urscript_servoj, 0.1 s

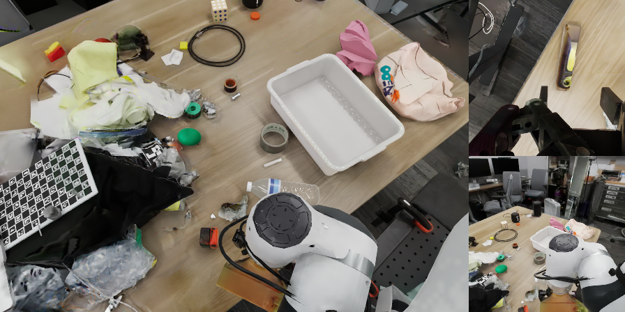R joints 73 17 -29 -145 18 157 91, 348 293 124, 1 -2 -100, 90 45 0, 55. Camera 310 406 826, 35 -28 -89, -62 -78 0
servoj([1.2706, 0.2998, -0.5119, -2.5239, 0.3130, 2.7398, 1.5818])
rq_move(88)

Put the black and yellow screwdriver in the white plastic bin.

servoj([1.2138, 0.4308, -0.3998, -2.4645, 0.4475, 2.8027, 1.5737])
